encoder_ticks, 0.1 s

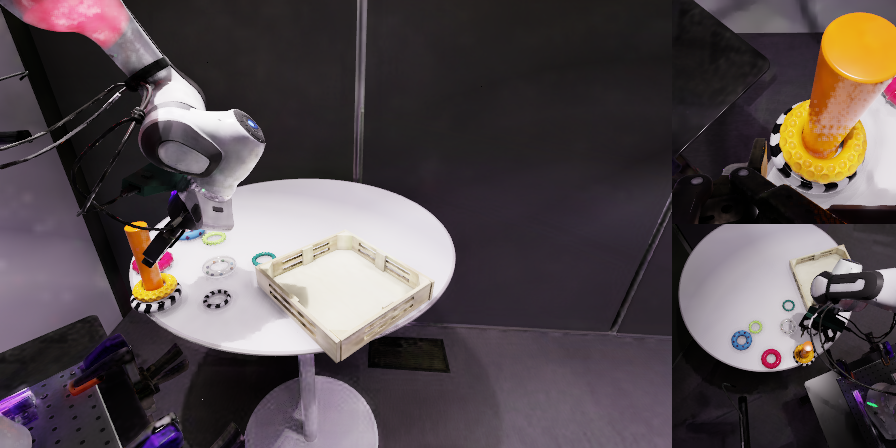R joints 4 7 8 -143 40 120 32, 333 195 136, -43 49 -76, 76 65 -1, 88. Camera 180 -485 528, 61 63 -48, 72 -69 0
2092,2131,2139,419,2507,3415,2414,88

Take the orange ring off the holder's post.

2089,2212,2142,437,2543,3464,2357,88
